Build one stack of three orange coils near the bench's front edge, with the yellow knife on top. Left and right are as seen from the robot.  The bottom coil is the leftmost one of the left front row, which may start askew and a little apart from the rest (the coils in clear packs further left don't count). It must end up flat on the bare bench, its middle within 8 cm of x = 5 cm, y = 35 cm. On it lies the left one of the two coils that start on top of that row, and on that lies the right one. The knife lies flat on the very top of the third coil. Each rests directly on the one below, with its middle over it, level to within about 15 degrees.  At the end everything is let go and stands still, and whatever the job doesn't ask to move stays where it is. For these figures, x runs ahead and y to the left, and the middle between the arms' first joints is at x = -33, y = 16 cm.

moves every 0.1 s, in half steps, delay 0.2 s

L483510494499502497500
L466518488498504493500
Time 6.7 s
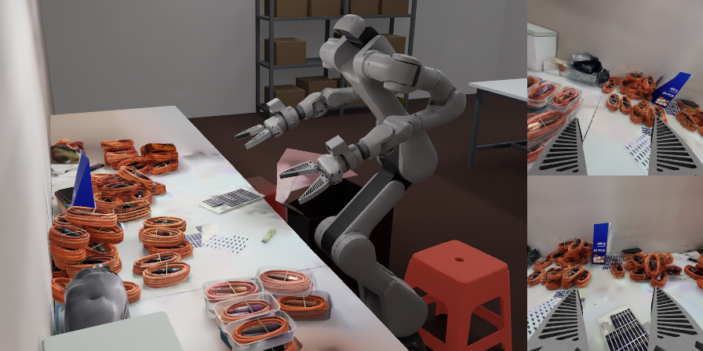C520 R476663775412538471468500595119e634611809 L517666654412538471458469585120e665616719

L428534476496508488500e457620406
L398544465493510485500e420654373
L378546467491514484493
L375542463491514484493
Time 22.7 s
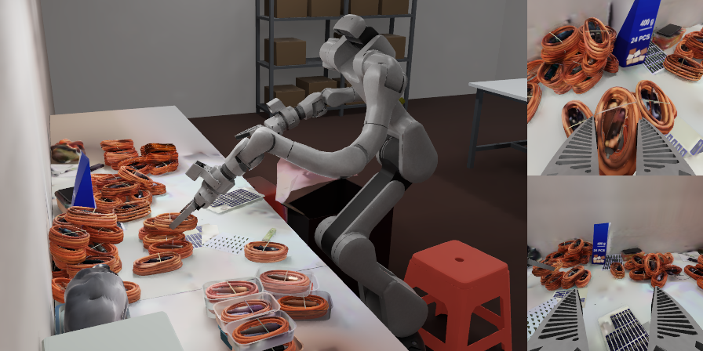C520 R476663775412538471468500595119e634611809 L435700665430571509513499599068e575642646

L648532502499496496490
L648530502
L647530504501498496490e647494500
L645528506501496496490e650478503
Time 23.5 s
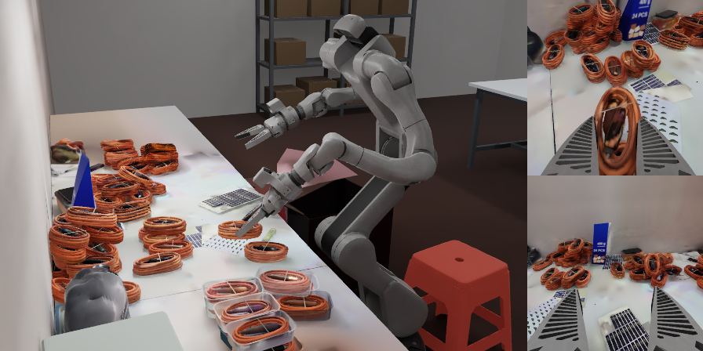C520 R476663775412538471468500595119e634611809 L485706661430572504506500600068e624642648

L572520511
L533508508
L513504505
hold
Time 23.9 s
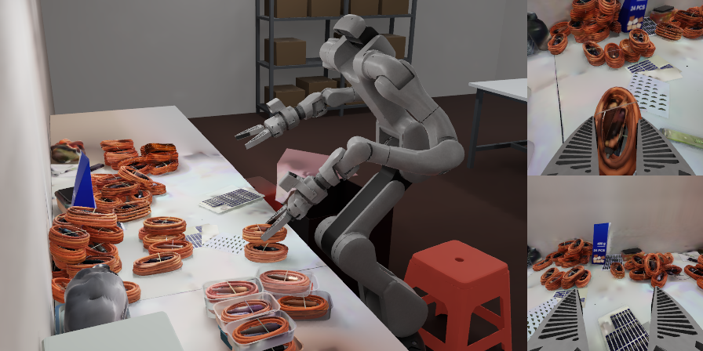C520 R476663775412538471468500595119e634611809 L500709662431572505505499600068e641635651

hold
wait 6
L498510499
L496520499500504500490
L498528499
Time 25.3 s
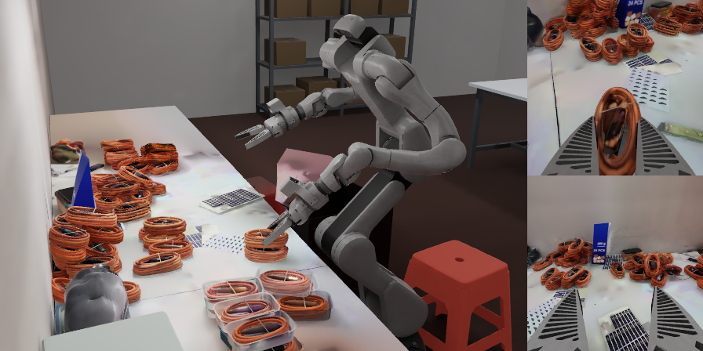C520 R476663775412538471468500595119e634611809 L500714662431572506507499600068e641634650

hold
hold
hold
hold
hold
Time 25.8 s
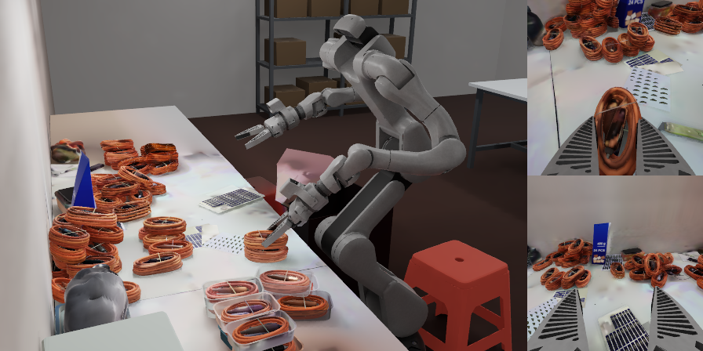C520 R476663775412538471468500595119e634611809 L500715662431572506507499600068e641634650

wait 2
L500500500500502500538
L500500500500502500538
L499500497500500500528
L499500497500500500505
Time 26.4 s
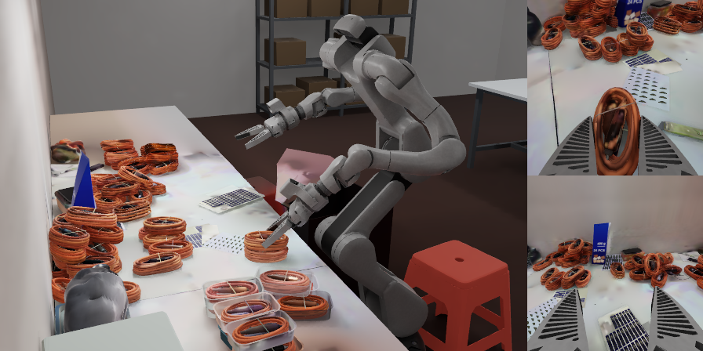C520 R476663775412538471468500595119e634611809 L500715662431572507508499600100e641634650

hold
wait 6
L500482500
L500464500
L495436509
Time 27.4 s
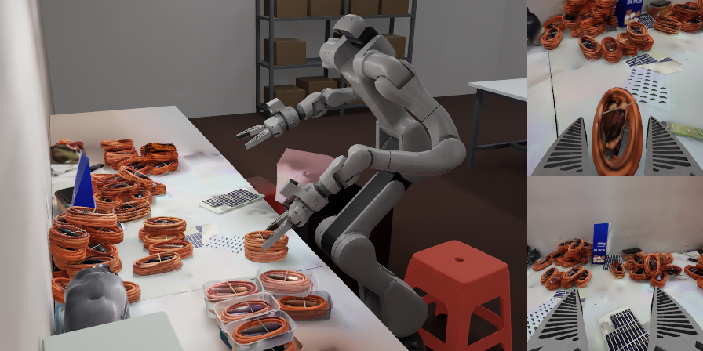C520 R476663775412538471468500595119e634611809 L500712661431572506508500600104e640634649

L490416511
L454430522500498500500
L423454532
L388468538
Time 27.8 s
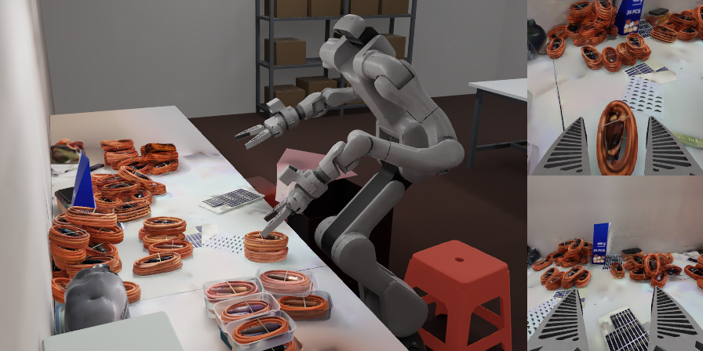C520 R476663775412538471468500595119e634611809 L495701665432573506508499600104e631639649

L371480539499496502500
L367484539
L367482533
L366484535499496504500
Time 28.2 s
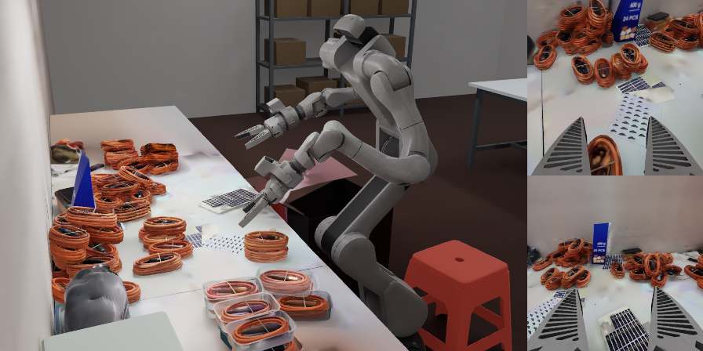C520 R476663775412538471468500595119e634611809 L475699673432573506506498600104e609648650

L367486539
L368486542499496502496
L368484542e371476515
L369484546501496504500e378462509
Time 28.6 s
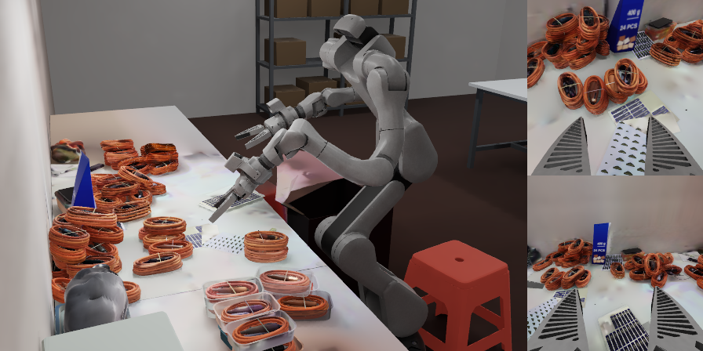C520 R476663775412538471468500595119e634611809 L450699681432574504505499600102e582649653

L370484536499494504500
L402486530
L431484522
L464490510e469478497
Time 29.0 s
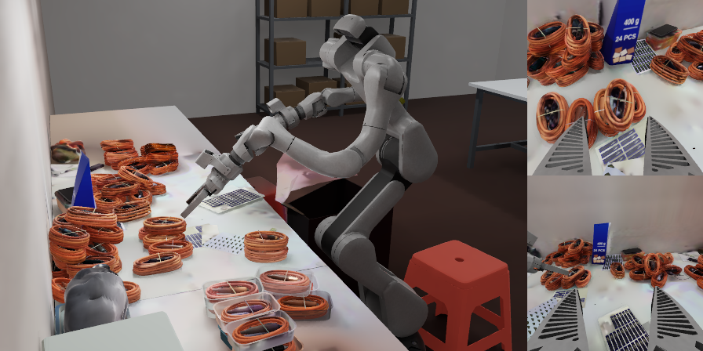C520 R476663775412538471468500595119e634611809 L428698690432573502502499600100e562644656

L485492505e488488491
L498496495
hold
hold
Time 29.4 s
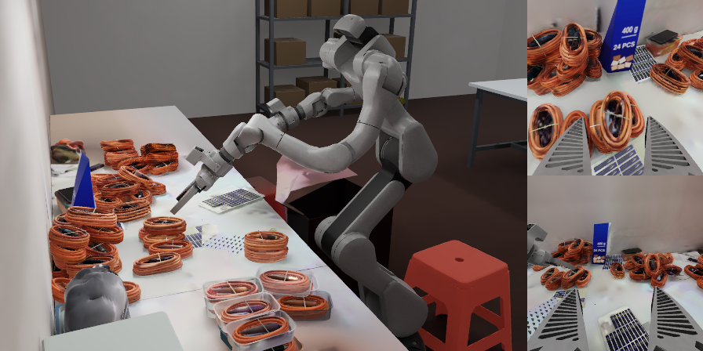C520 R476663775412538471468500595119e634611809 L423697691431572502502500600100e556641657

hold
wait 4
L489514500
L478528501500502500500
L462544495
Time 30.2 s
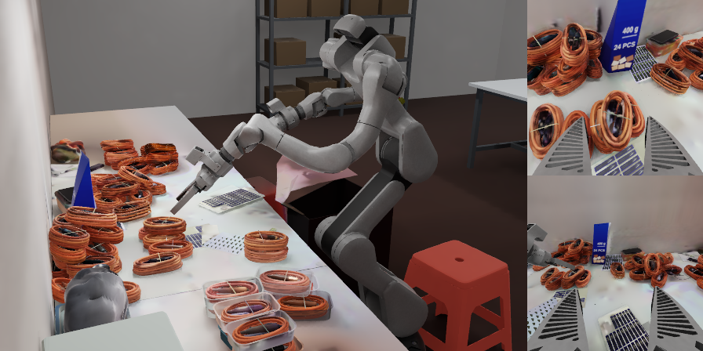C520 R476663775412538471468500595119e634611809 L423698692431573502502499600100e555640657

L450554491500502500500
L456548493
L463534491
L469528497
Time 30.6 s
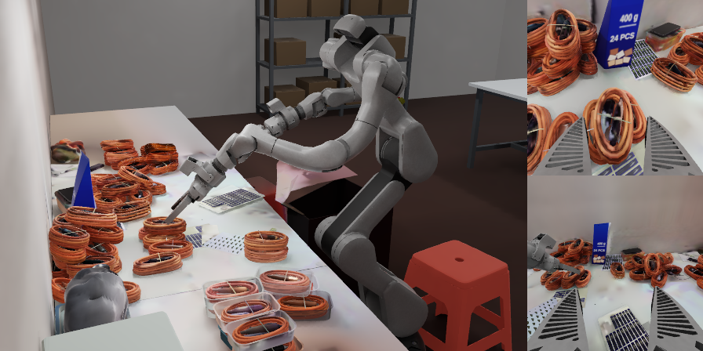C520 R476663775412538471468500595119e634611809 L415710692432573504504499600100e550636657

L471526498
L477518498
L484510498
L490504498499500502460
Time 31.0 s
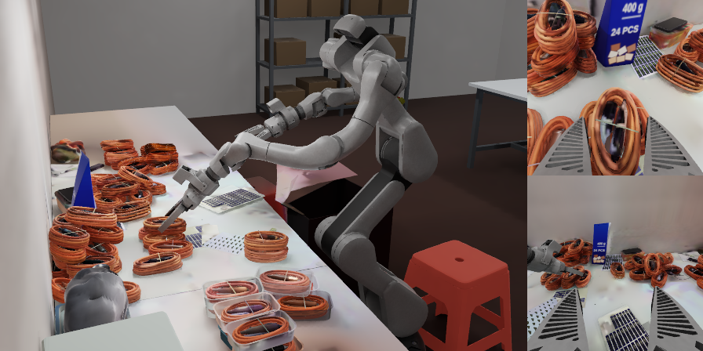C520 R476663775412538471468500595119e634611809 L411715692432573504504499600100e547634658

L494500498499500502460
L498498499497500501471
L499500497498500499482
L499498497498500499483
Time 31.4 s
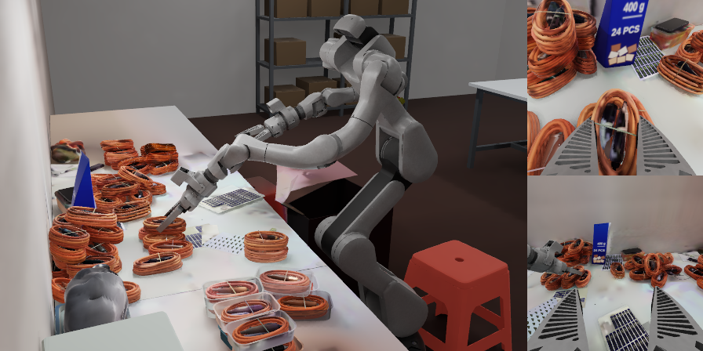C520 R476663775412538471468500595119e634611809 L410715691431572503504499600069e546634659

L499500497500500500484
L499500497500500500484
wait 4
L504486499
L509472499
L518444502
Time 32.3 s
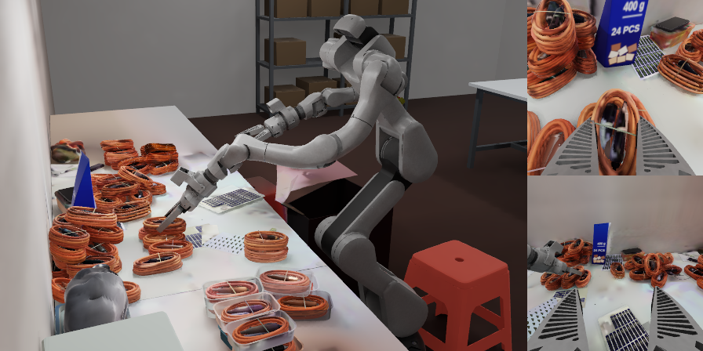C520 R476663775412538471468500595119e634611809 L410713691431572503503499600068e547634658

L528424504
L544422501
L561434496
L591466484500506500490
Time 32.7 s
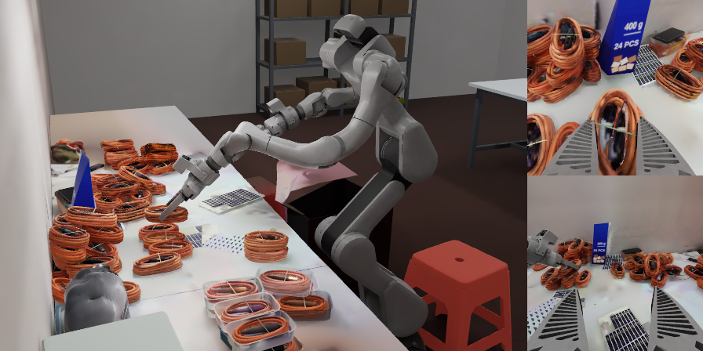C520 R476663775412538471468500595119e634611809 L414700690431572503503499600068e551636656

L614492473500506500490
L633516461499506497490
L639522463499506496490e622512440
L643524464499506496490e629494432
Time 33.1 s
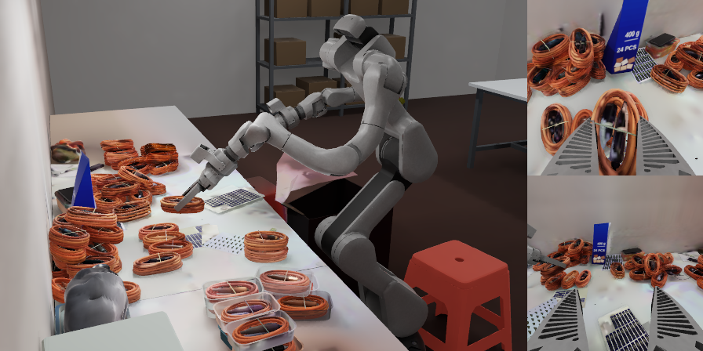C520 R476663775412538471468500595119e634611809 L433693683430571504505499600068e567641649

L638518452
L637520456499504497490
L641524468501506498490e644440442
L642524471501508496490e648418445
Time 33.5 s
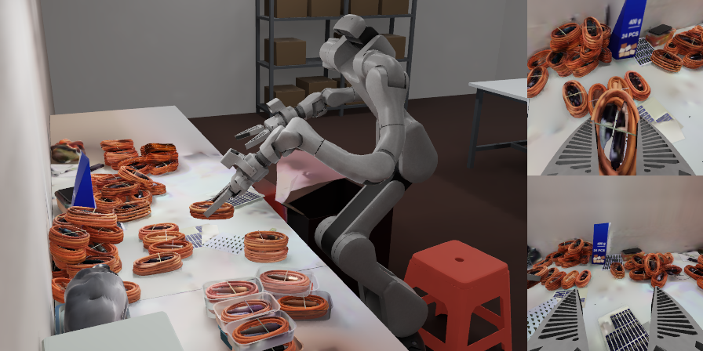C520 R476663775412538471468500595119e634611809 L459695674430572506508500600068e593638638

L644524467499508496490
L642526473499506496490
L642530479500506494490
L612532496503506492490
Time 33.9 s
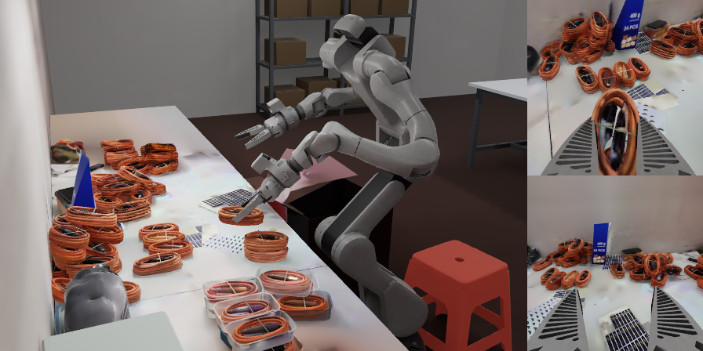C520 R476663775412538471468500595119e634611809 L483695664429570507510501599068e620624631

L582532508505504493490
L543518511
L519510511
L505502508
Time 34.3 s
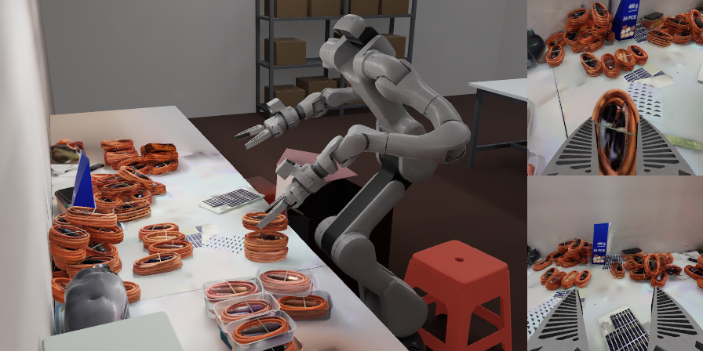C520 R476663775412538471468500595119e634611809 L498699661431572509512500599068e635614631

L500498506
L500498506
L500498506
L501500504
hold
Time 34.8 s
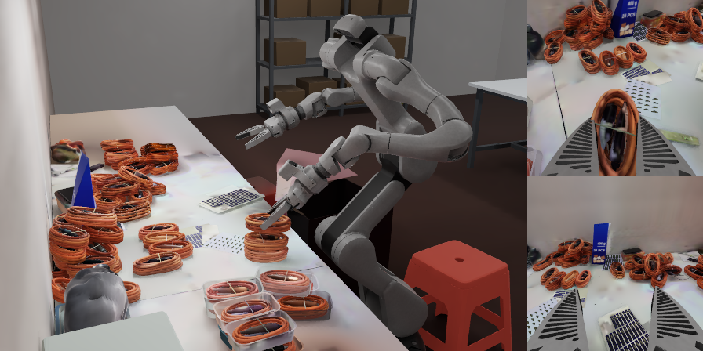C520 R476663775412538471468500595119e634611809 L499699662432572509513499599068e636613632

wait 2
L499510504
L496522505
L492524497
L492520493
L494512494
